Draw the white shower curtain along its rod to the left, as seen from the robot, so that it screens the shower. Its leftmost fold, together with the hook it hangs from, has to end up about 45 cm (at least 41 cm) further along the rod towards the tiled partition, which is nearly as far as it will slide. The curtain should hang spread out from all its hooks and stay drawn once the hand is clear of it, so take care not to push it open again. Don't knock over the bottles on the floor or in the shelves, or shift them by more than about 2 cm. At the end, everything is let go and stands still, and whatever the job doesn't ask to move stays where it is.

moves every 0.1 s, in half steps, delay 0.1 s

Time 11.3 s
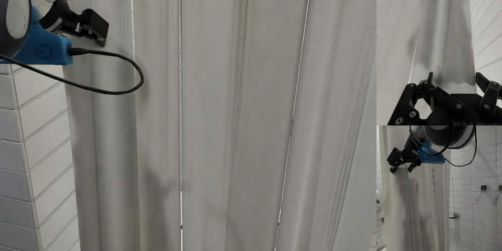C526 R452562461524561575404505527084e414510303

R502510499502508513500
R502510499501506511500
R502508499501504506500
R493496472
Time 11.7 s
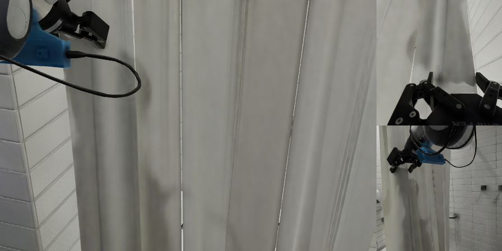C526 R452562461524561575405501530084e414510302

R482484446
R480482443
R471458420
R467442407
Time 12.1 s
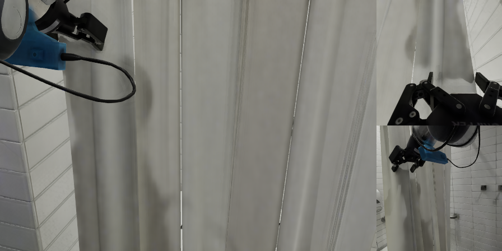C526 R451560457524562575405498532084e413511297

R467420403499496494500
R468406404499496494500
R477428427499496494500
R485458452499494494500
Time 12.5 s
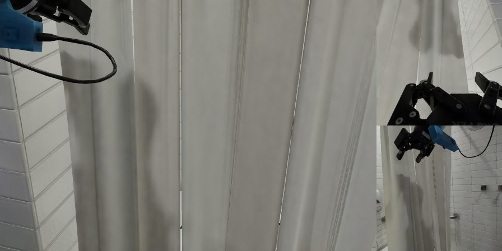C526 R447548445525562575406498533084e409514286

R490486476499494494500
R495504489497494495500
R496508496498494496500
R494504496498494496500
